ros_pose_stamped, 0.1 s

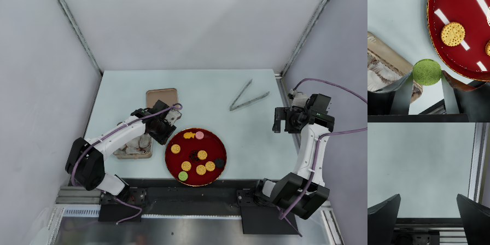R 254 -399 201, 56 1 -83, 1 -100 0, 85. L 245 137 108, 26 -22 -94, -66 -75 -1, 42. Camera -169 6 959, 51 3 -86, 2 -100 -2
right_pose: {position: {x: 0.2538, y: -0.3990, z: 0.2010}, orientation: {x: -0.956, y: -0.003, z: -0.295, w: 0.002}}
right_gripper: {position: 0.0850}
left_pose: {position: {x: 0.2447, y: 0.1367, z: 0.1079}, orientation: {x: 0.921, y: -0.350, z: 0.164, w: 0.055}}
left_gripper: {position: 0.0424}

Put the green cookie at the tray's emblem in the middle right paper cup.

right_pose: {position: {x: 0.2538, y: -0.3989, z: 0.2010}, orientation: {x: -0.956, y: -0.003, z: -0.295, w: 0.002}}
left_pose: {position: {x: 0.2548, y: 0.1783, z: 0.1183}, orientation: {x: 0.887, y: -0.427, z: 0.160, w: 0.073}}
left_gripper: {position: 0.0311}
